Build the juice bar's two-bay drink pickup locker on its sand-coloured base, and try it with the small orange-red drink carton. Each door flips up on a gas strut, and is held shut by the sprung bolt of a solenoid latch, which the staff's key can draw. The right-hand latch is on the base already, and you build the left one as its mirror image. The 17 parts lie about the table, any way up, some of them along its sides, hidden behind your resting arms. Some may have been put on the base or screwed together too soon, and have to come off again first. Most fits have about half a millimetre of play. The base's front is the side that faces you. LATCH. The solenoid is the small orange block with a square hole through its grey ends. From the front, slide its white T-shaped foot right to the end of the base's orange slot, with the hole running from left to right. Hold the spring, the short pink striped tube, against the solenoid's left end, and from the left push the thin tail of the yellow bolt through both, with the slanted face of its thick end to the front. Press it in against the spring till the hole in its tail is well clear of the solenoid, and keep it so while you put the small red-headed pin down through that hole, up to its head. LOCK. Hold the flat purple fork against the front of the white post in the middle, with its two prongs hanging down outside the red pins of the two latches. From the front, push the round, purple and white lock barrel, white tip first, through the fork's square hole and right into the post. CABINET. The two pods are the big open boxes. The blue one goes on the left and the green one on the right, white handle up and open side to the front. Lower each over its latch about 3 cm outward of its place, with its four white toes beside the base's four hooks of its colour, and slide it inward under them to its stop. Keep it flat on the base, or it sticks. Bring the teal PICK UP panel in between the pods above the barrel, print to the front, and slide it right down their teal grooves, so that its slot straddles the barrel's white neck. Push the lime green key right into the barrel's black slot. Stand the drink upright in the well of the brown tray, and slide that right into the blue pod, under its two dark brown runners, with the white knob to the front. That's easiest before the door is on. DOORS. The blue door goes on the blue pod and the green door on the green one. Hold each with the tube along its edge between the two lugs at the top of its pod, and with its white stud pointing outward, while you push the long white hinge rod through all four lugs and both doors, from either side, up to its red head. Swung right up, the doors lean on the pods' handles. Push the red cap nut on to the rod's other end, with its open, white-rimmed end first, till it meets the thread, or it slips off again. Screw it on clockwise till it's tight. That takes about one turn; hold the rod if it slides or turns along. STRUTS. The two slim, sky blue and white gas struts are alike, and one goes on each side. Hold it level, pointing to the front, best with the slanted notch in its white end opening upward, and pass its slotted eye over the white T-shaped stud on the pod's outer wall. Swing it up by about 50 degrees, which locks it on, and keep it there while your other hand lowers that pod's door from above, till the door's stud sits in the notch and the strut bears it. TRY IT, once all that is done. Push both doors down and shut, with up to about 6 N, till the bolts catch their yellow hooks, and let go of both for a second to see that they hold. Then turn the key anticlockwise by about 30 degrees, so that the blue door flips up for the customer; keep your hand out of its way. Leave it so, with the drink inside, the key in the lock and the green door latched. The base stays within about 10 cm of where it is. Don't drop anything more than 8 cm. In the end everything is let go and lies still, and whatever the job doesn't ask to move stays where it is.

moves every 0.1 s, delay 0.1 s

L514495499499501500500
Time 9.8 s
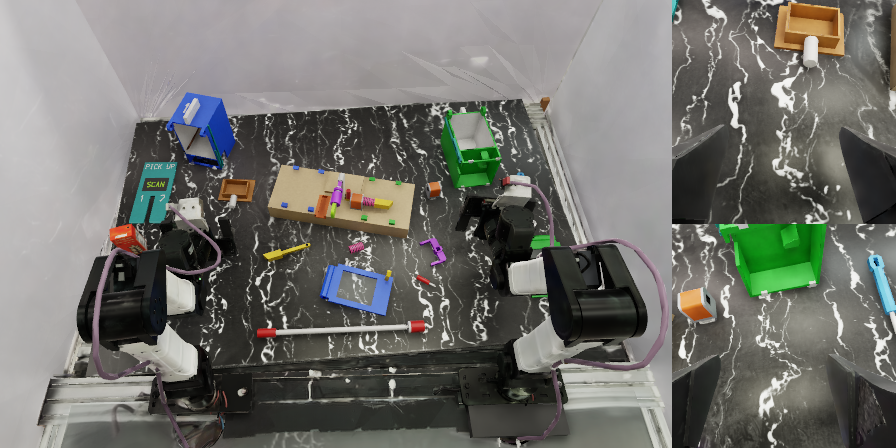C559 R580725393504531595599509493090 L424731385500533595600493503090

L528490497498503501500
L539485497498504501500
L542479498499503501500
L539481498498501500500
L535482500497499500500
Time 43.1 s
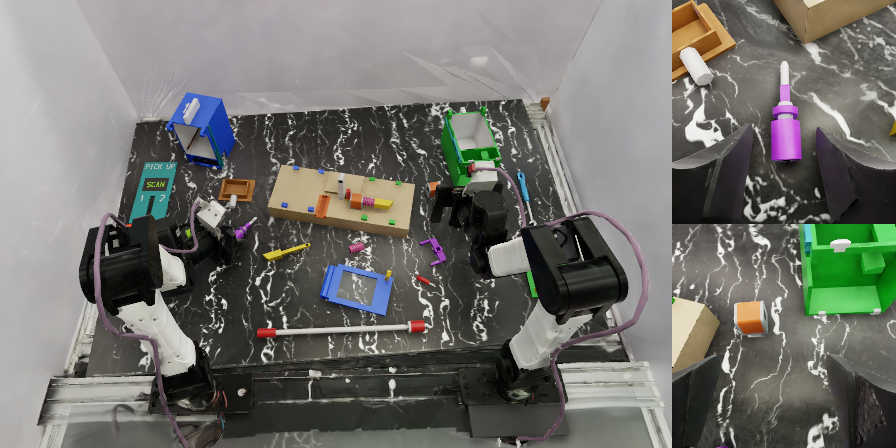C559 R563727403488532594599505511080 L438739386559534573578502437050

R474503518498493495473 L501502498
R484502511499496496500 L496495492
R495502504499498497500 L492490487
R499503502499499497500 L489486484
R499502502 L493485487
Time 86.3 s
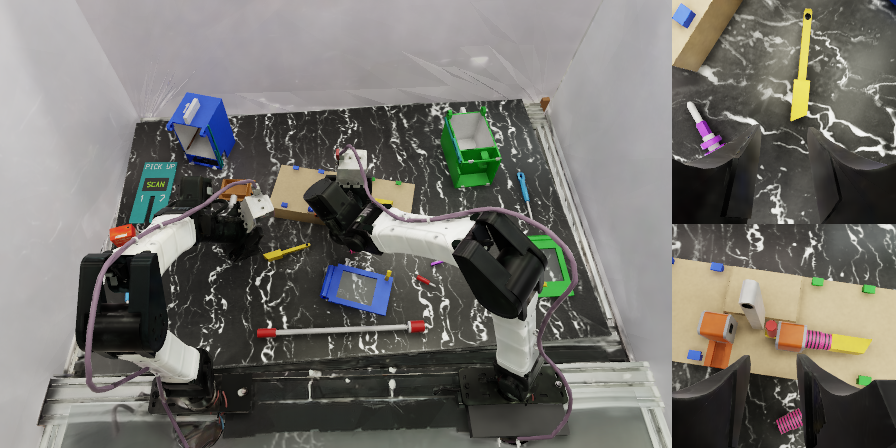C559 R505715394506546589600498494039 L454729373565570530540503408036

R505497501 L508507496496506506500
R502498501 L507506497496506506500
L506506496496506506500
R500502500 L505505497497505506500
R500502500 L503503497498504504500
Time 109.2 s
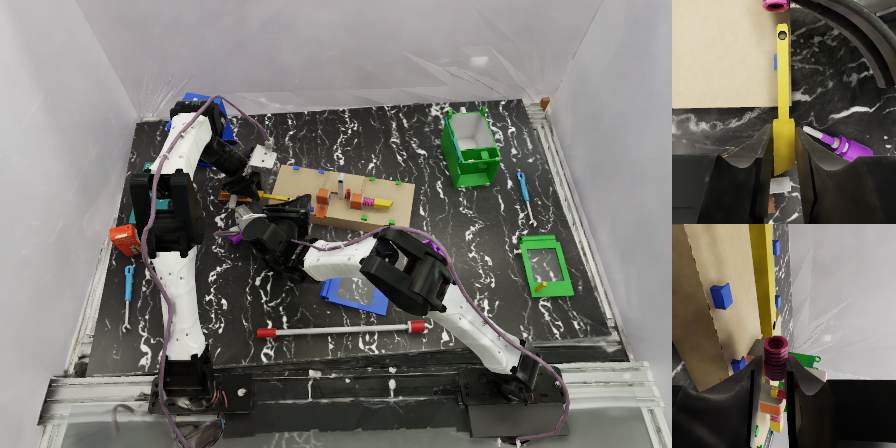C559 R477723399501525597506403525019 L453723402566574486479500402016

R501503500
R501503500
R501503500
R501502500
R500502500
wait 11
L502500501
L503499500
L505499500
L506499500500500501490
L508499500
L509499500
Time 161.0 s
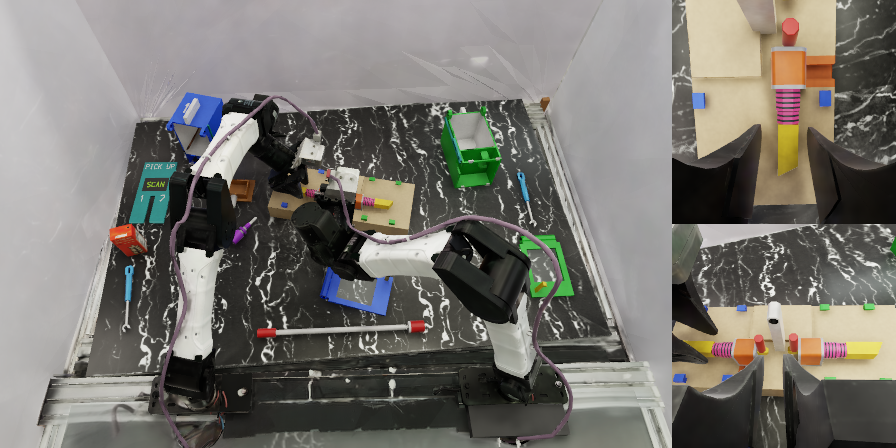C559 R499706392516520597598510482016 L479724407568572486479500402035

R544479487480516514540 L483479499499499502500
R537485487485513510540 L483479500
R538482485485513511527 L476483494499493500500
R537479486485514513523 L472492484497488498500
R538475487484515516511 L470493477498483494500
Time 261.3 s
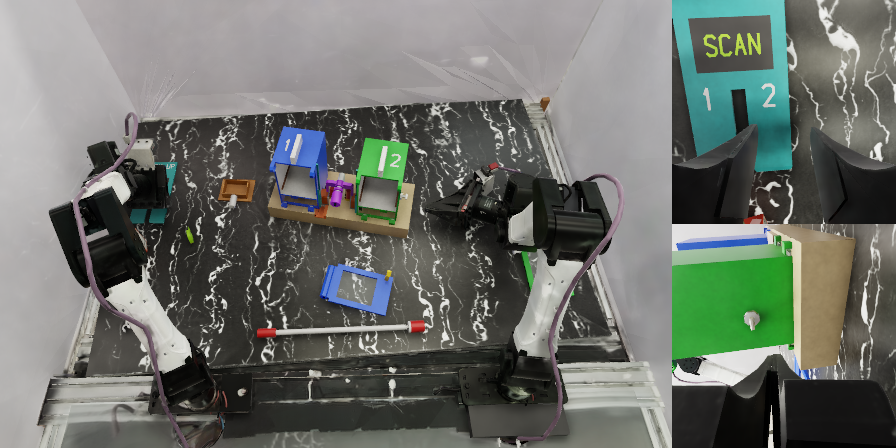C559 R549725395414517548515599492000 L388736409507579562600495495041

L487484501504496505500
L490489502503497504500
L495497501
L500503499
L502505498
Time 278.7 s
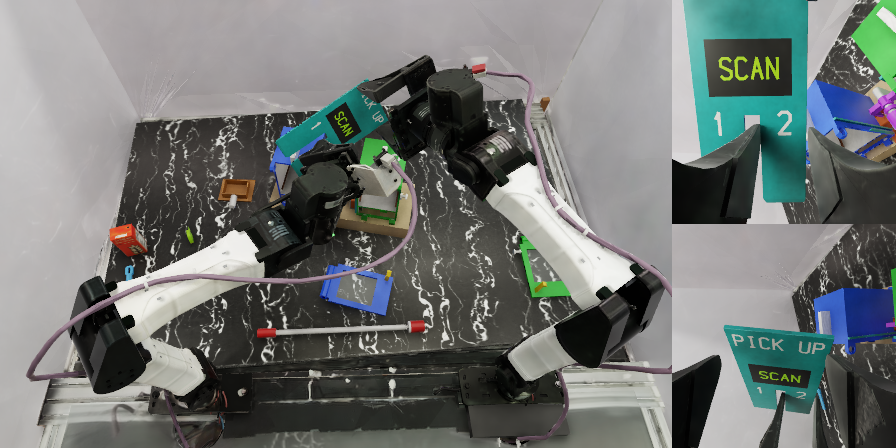C559 R515645395461532586538591484089 L496659381527518595544585471037

R496504511497502497500
R497510511495502496500
R498515510493503495500
R500518509492503494500
R500518509491504494500
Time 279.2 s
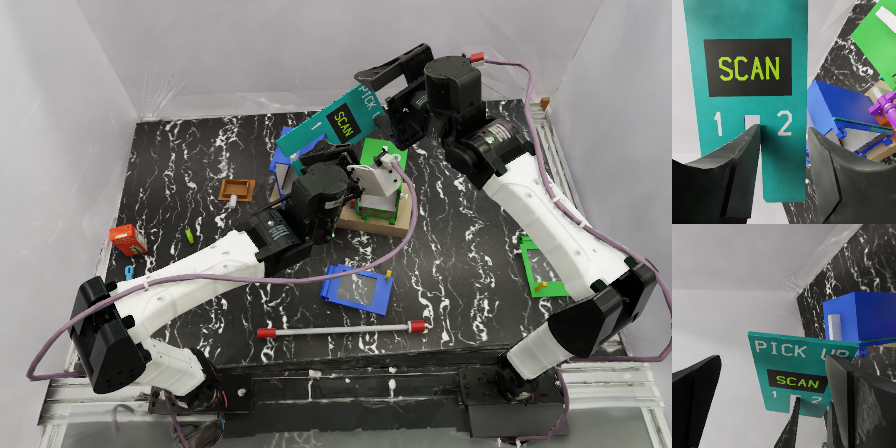C559 R513642397461533586538591483089 L496659381527518595544585471037

R501517509491504494500
R501518509491505494500
R502521510492504495500
R504523510494504495500
R504523510495504496500
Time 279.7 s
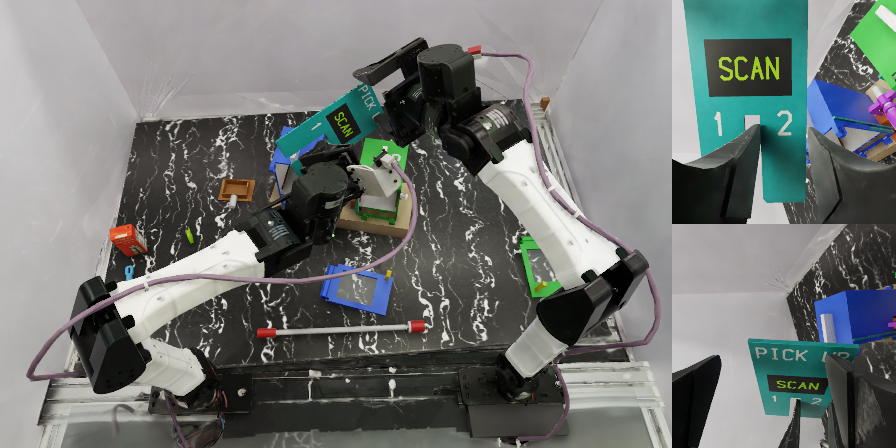C559 R513643398464540584541588476089 L496659381527519594543585471037

R502521509496503496500
R501521508496503496500
R501521508496503496500
R501521508496503496500
R501520508496503497500
R501519507496503497500
R501517506497502497485
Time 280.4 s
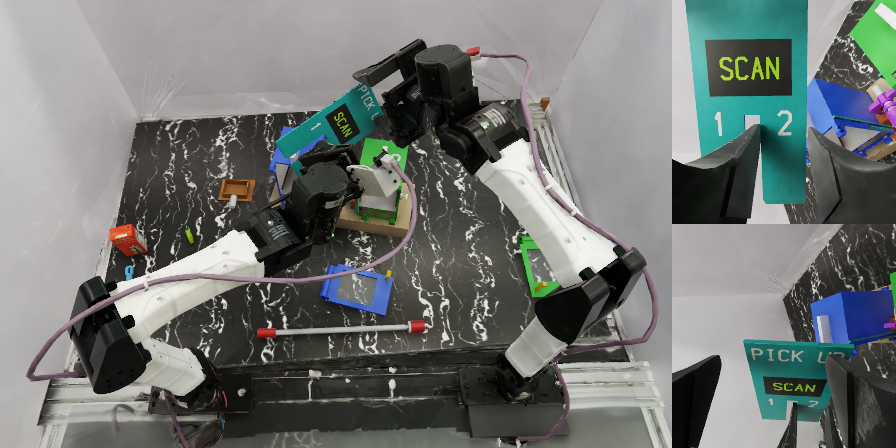C559 R513644399465541584542587475089 L496659381527519595543585471037

R501513503498501498485
R501509501498501498489
R500503501 L502499499
L502499499
R500498500 L502499499
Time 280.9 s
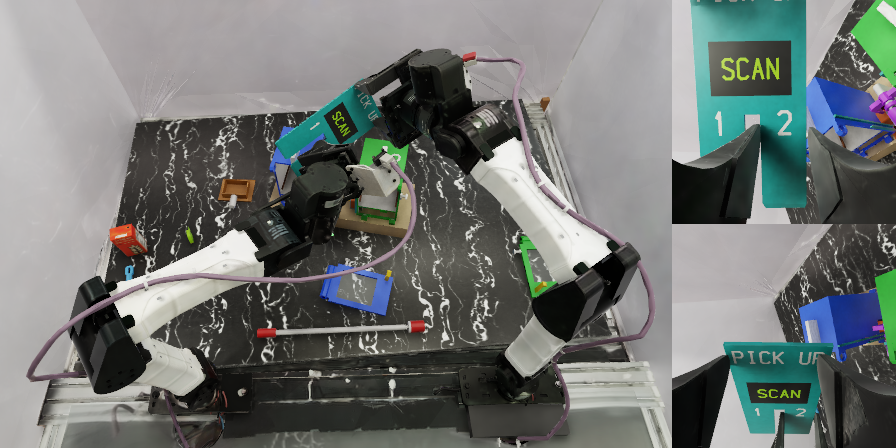C559 R514649400468544584544585472074 L495660382526519595543585471037

R500497499 L502499499
R500498499 L502498499
R500497499 L502499499
R500497499 L502499499
R499497499 L502498499
R500497500 L501498500
R499497500 L501498500
R500497500 L501498500
R499497500 L501498500
R499497500
R499498500
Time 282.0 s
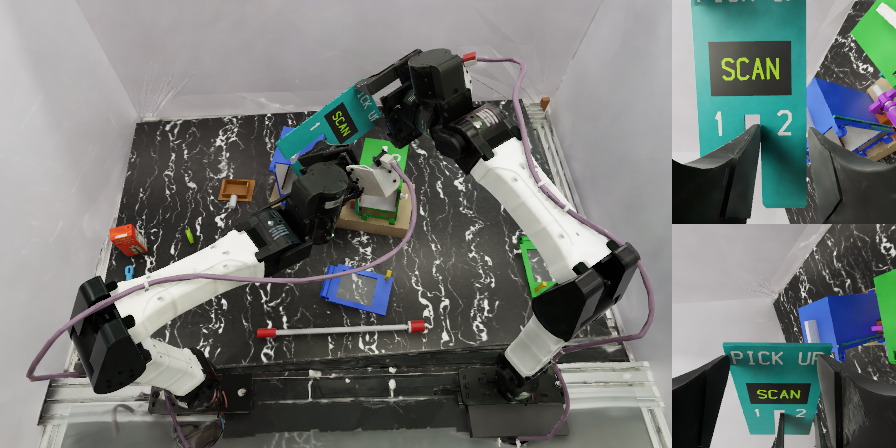C559 R514649400468544584544585471074 L496659381526518595544585471037

hold
hold
hold
R499500500500499501515
R499500500500499501515
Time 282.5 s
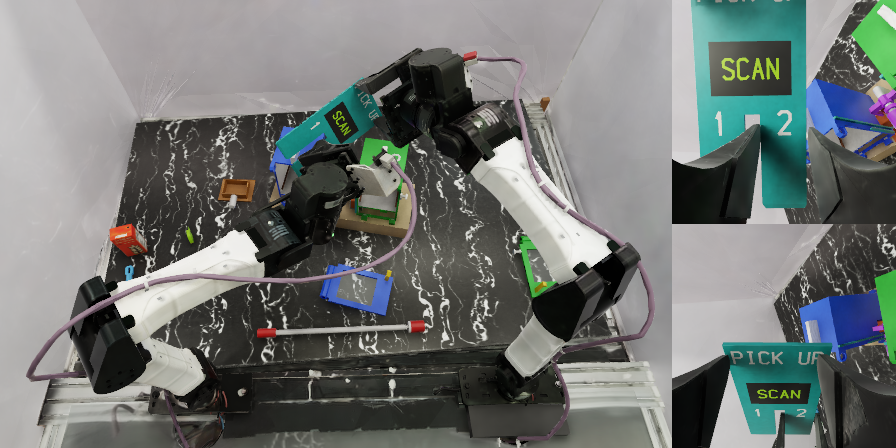C559 R514648400468544584544585472076 L496659381527518595544585471037

R499500500500499501512
hold
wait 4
R502497493503499501500
R504494486505498502500
R505494486505499502500
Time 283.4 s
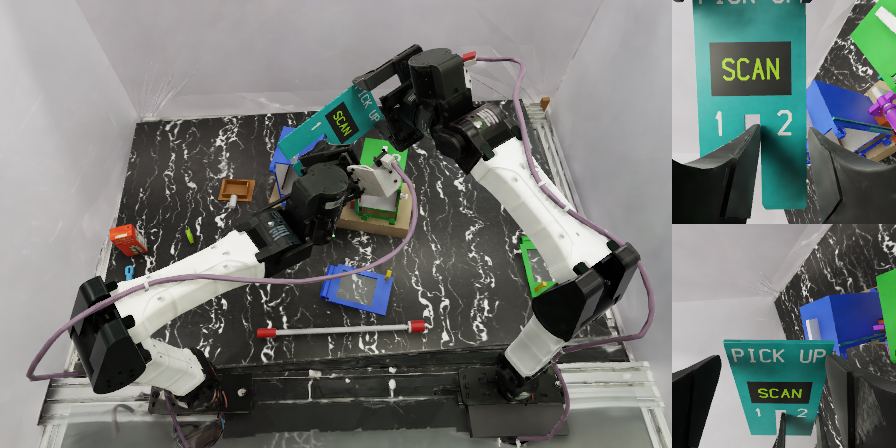C559 R513650400467544583544586472089 L496659381527518594544585471037

R507486483507499503500
R507478483509499504500 L498500501
R507478481510498504500 L497500501
R505479485508498504500 L497500501
R504480487508498503500 L497500501
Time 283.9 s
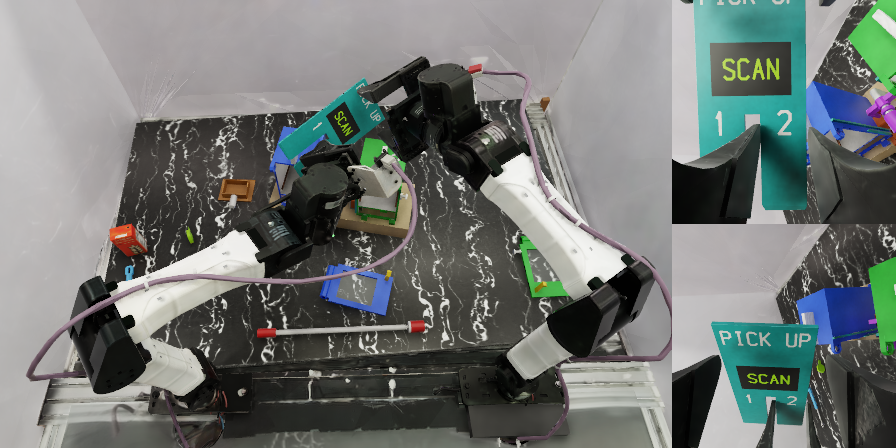C559 R516649395465540584541588475089 L497659381528518594544585471037

R503483488507499502500 L498500500
R504487487507499502500
R506486485507499502500
R507483486508499502500
R505482488507499502500
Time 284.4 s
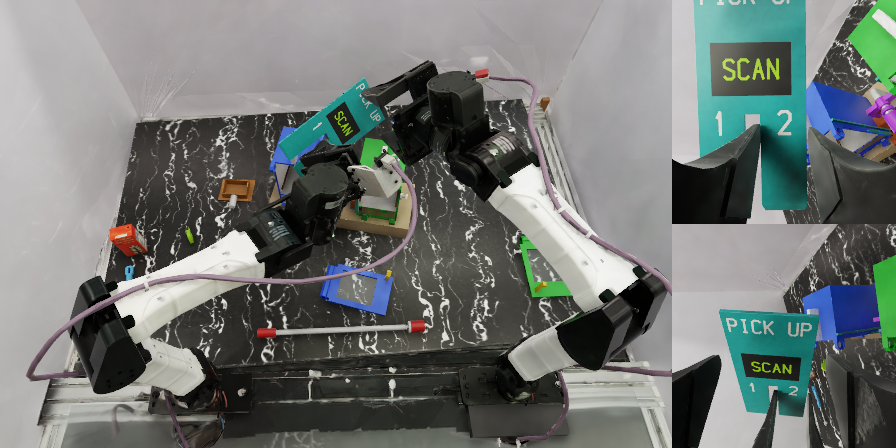C559 R517648393463537585540589478089 L497659381528518594544585471037

R503484491506499501500
R502488493505499500500
R502491494504499500500
R502492494504499500500
R502492493504499500500
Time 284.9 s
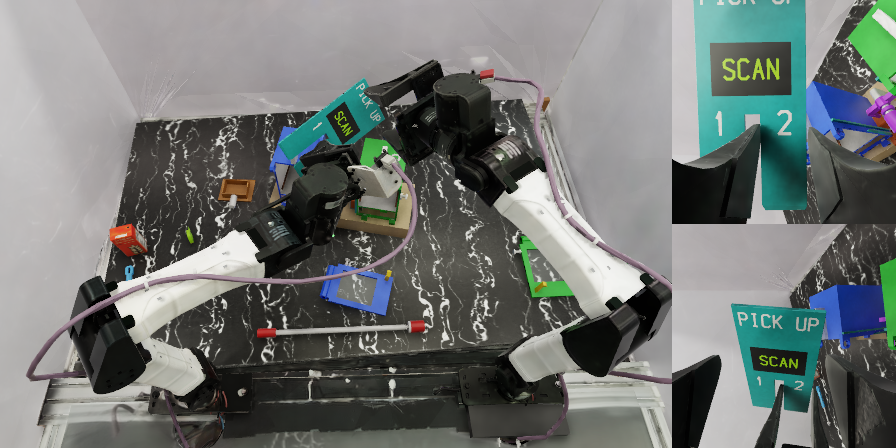C559 R517646392462534586538590481089 L497659381528518594544585471037

R502492494503499500500
R502492496
R501495498
hold
hold
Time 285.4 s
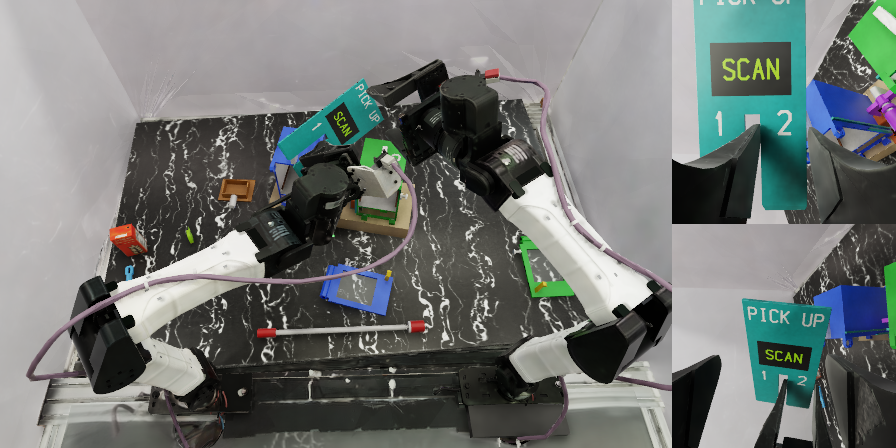C559 R518644390462531587538591484089 L496659381527518594544585471037

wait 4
R498503506499498500500
R496506511498497501500
R494509516497495501500
R493511521496494501500
R493509522496494502500
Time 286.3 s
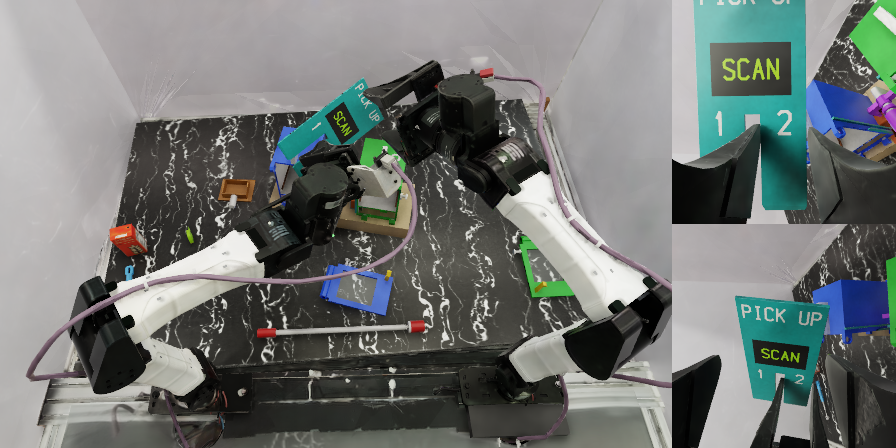C559 R517646392458534584539591483089 L496659381527518594544585471037

R492505521497493503500
R491503519498493503500
R491503519498493503500
R492499515500494503500
R493494510500496502500
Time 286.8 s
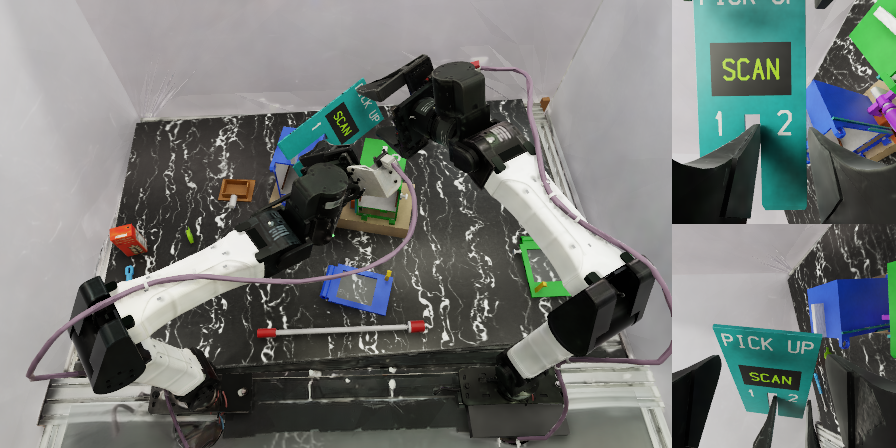C559 R514651398452538579538590480089 L496659381527518594544585471037

R494489507501498502500
R495486507
R497493507499500499500
R497499507497501498500 L500502500
R498502507495501496500 L501504500
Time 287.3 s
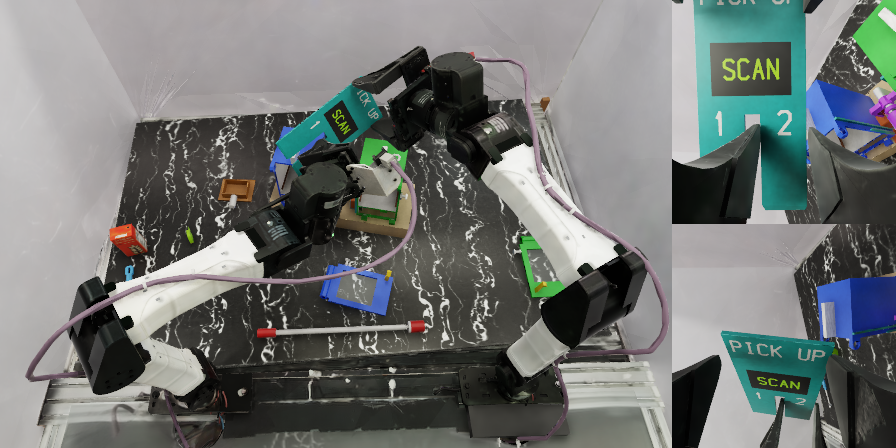C559 R512648400449537578538591481089 L496658381527517595545585472037

R498503506494502496500 L502504500
R500504507494503495500 L502504500
R501504507494503495500 L502504500
R501505507494504495500 L502504500
R500505506494504495500 L502504500
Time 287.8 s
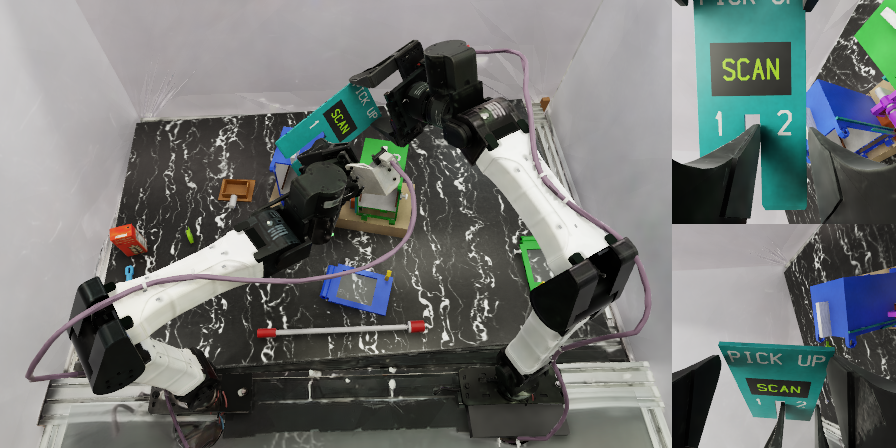C559 R512649402451544575541588475089 L495658381526517595545585472037

R501508506496504496500 L502504500
R502510506497503497500 L502504500
R502509506498503498500 L502504500
R502509506498503498500 L501504500
R502509505498503498500 L501504500
R502509505498503498500 L501504500
R502509505498502498500 L501504500
R501509505498502498500 L501503500
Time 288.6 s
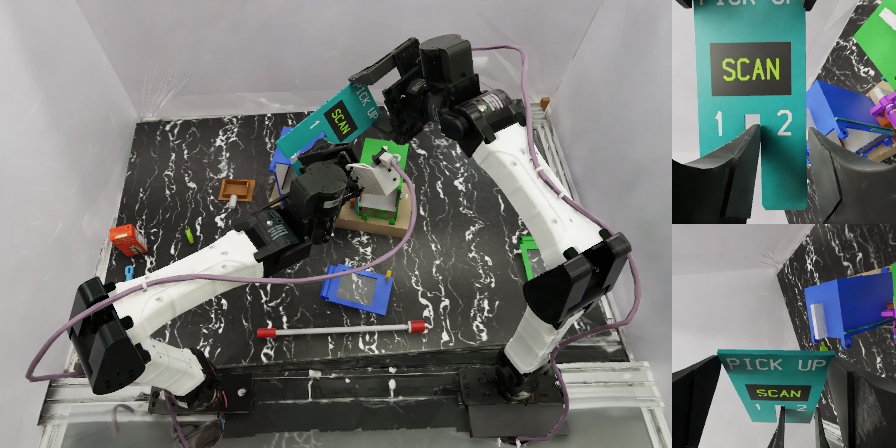C559 R512649402454547575543586473089 L496658381527517595545585472037

R501508505 L500503500
R501506504499502499485 L500503500
R501503501499501500485
R501499499500501500487
R501499499500501500487
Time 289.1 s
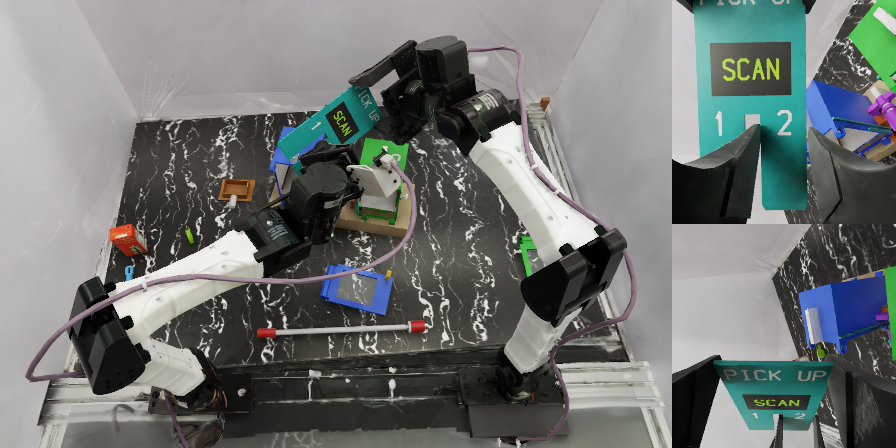C559 R512651404455549575544585471087 L496659381528519594544585470037

R501499499500501500487
hold
hold
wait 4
L499500501500499500514
L500500501500499500506
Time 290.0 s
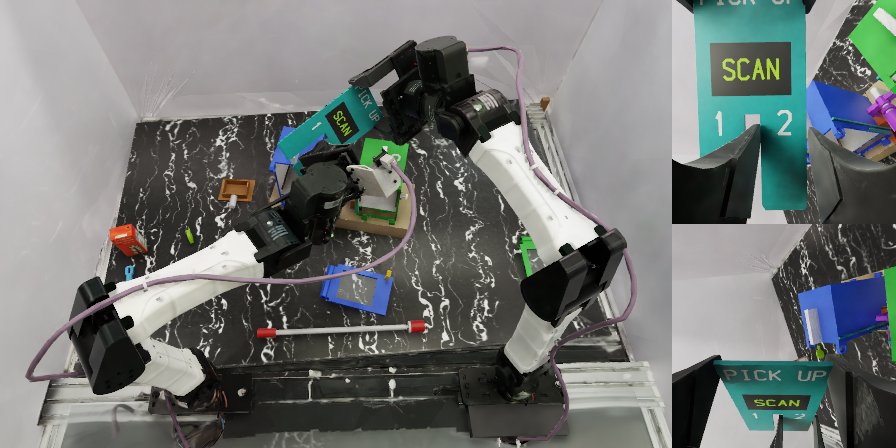C559 R512651404456549575544585471087 L496659381528518594544585471037

L499499500501499500505
R498498498 L500498500
R497497498500498502490 L500498499
R497497498500497502490 L500498499
R497497498500497502490
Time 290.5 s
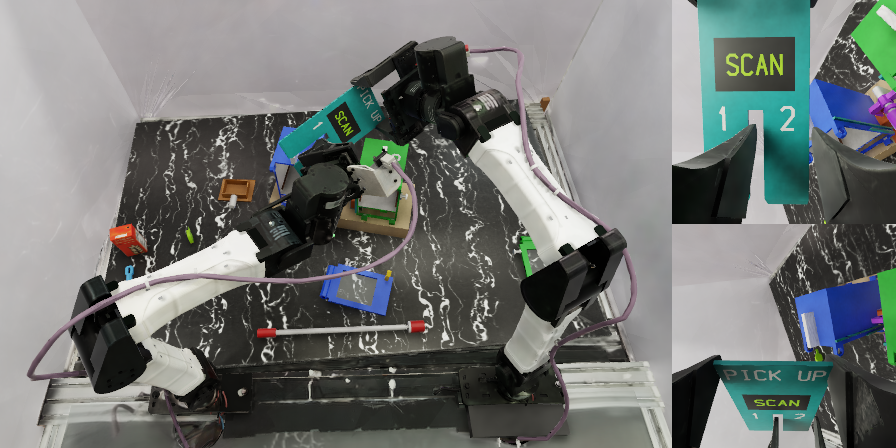C559 R513652404458549576544584470087 L496659381526518595544585472043

R498497498
R499497499
R500498500 L498497492
R500498500 L496496486
R500498500 L494495482
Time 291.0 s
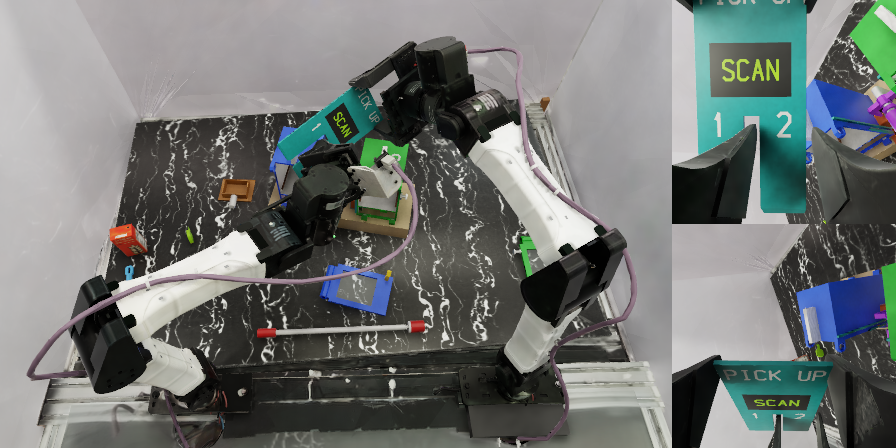C559 R512652403455550574544585470087 L496660381527518595544585471043

R500498501 L493493485
R501497501 L492495487
R501498502 L491498490
R500498501 L491500490
R500497501 L491500489
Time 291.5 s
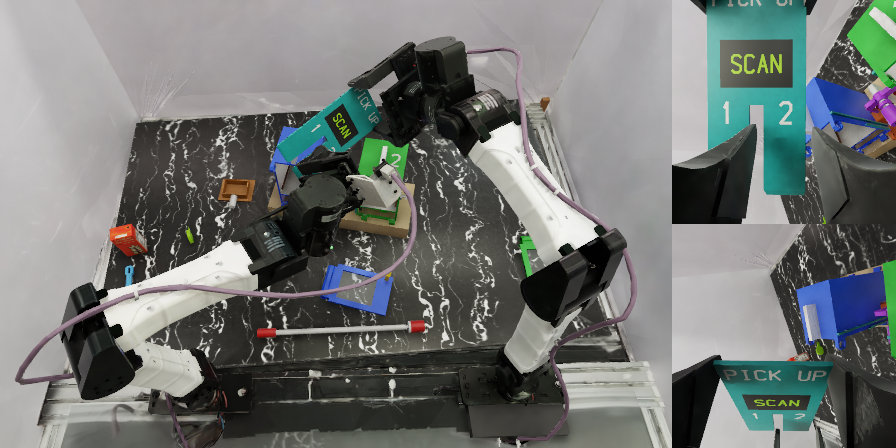C559 R511652403454550574544585470087 L496658376528516595544586472043

R500498501 L491499489
L491499489
L492500491
L493501494
L493502496497499500500
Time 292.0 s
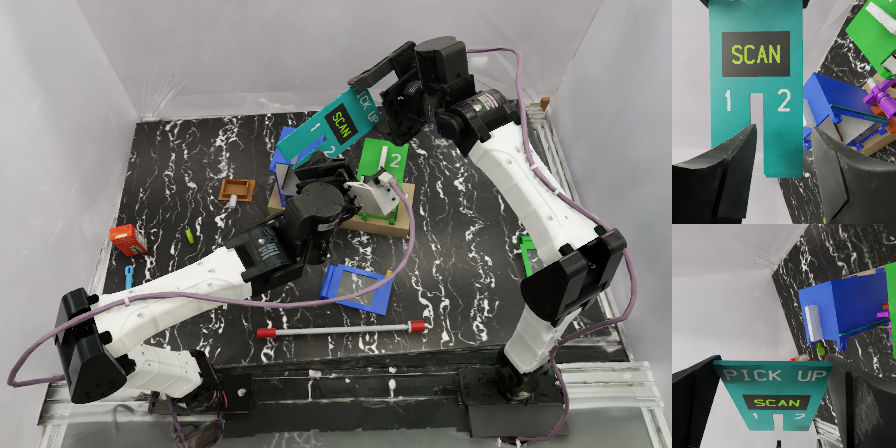C559 R511652403454549574544585471087 L495657373528516595543586473043

L494502497
L495501498
L495499498
L496498498
L496497498
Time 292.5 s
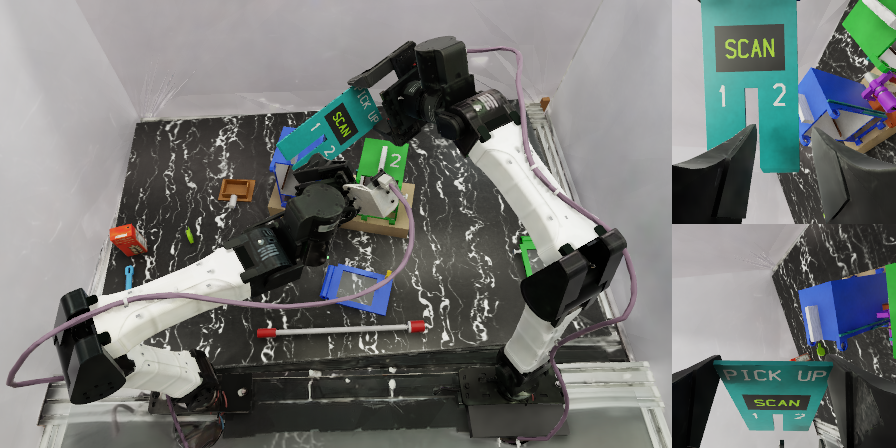C559 R511652403455549574544585471087 L494658372527518594542586471043

L497496499
L499496500
L500496501
L501496501
L501496501
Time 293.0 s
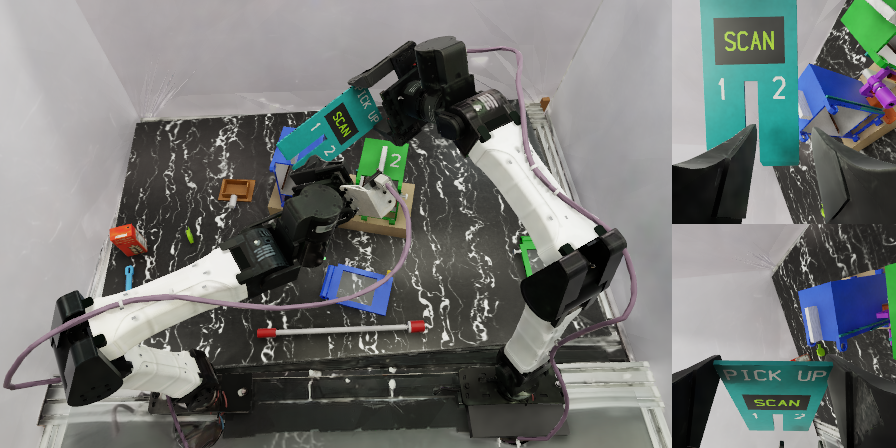C559 R511652403455549575544585471087 L493658371527519594543585470043

L501497501
L501498501
hold
hold
hold
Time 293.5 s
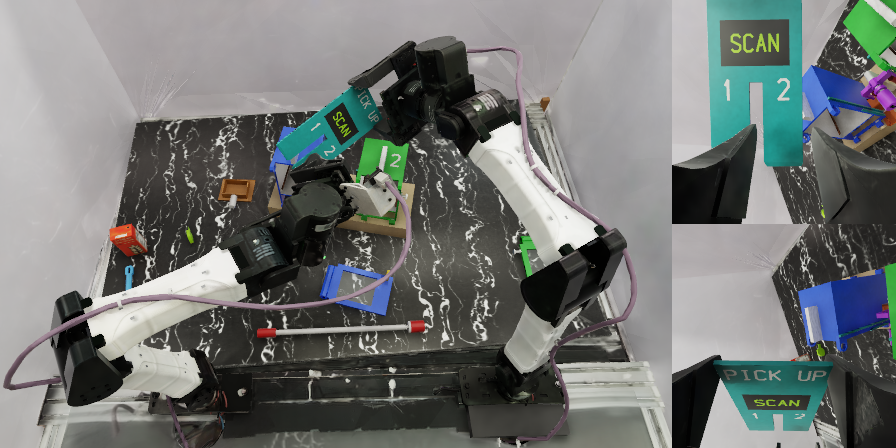C559 R511652403455549575544585471087 L493657372527518594544585471043

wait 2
R497495494503502494490 L492505489496497496500
R495491487506503488490 L483509477491495492500
R495489486507503487490 L480510474490494491500
R494487481508503483490 L474510467488493489500
R499489482508505481490 L470513465486491488500
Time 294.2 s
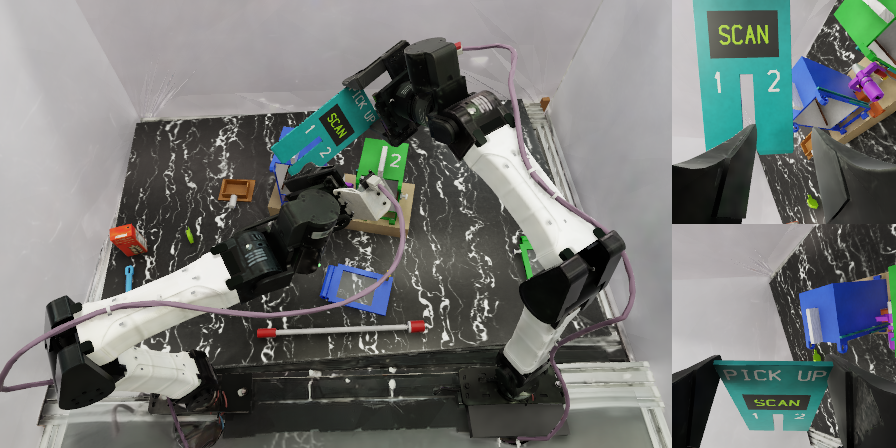C559 R509649401459547578549584475087 L491658367527522594550580467043

R503492486507506482490 L473515470486492491500
R503493484507506480490 L470518469485491490500
R504495484507507477490 L466521468483490490500
R505497487506506480490 L472520474486491493500
R502499489506506478490 L469521478485490491500
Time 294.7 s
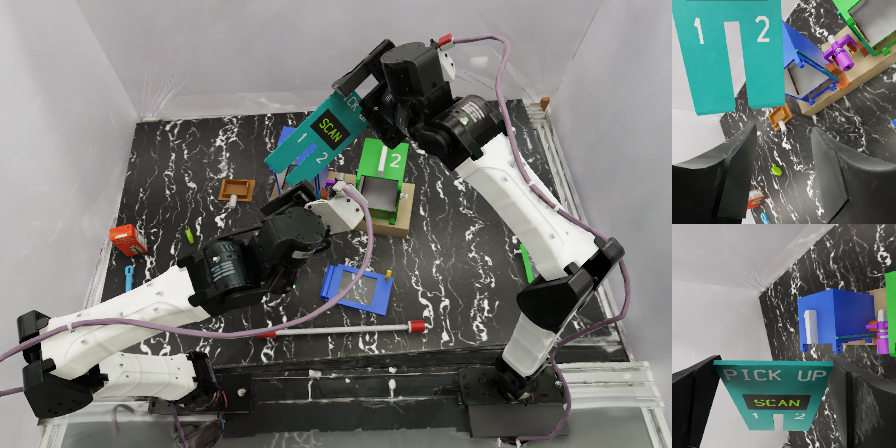C559 R506640393471542586562577484087 L481662354524535591566563459043

R502506492506508475490 L466524482484489490500
R500506493507509471490 L463531488482489488500
R496508493508509469490 L461535494480489487500
R498512499507509468490 L464541504480490487500
R501515503507510468490 L470549510479493489500
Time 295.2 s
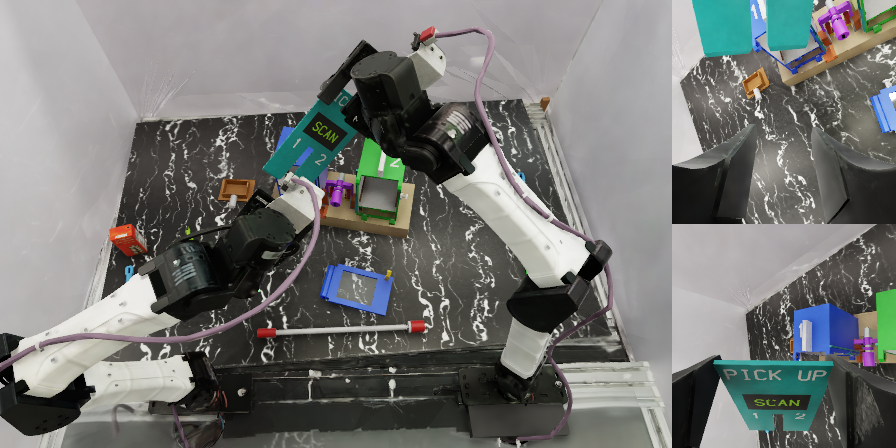C559 R503635388485534593577563489087 L468666353518544588582542462043

R504515506505509473490 L483545508482498492500
R503514506505508475490 L490542512483500492500
R500511507505508476490 L494536517485501490500
R497509508506507478490 L493535521486501489500
R493509510506506478490 L491538526486501490500
